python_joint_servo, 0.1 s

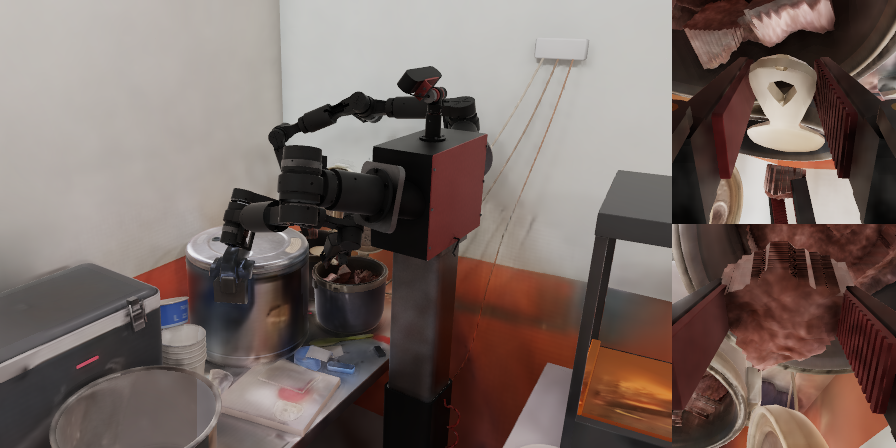R joints -2 75 133 21 -34 82 -4, 540 -241 264, -24 -17 -96, 40 -92 6, 51. L joints 11 91 11 -101 -19 76 65, 336 -115 228, 55 -46 -70, 55 83 -11, 31. Camera -763 1386 1045, 55 -76 -34, -81 -59 0
right.servo_j([-0.043, 1.305, 2.325, 0.374, -0.588, 1.431, -0.075])
right.gripper.move(0.051)
left.servo_j([0.196, 1.592, 0.190, -1.770, -0.324, 1.331, 1.132])
left.gripper.move(0.031)

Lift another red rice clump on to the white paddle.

right.servo_j([-0.031, 1.311, 2.328, 0.373, -0.585, 1.440, -0.067])
right.gripper.move(0.050)
left.gripper.move(0.000)
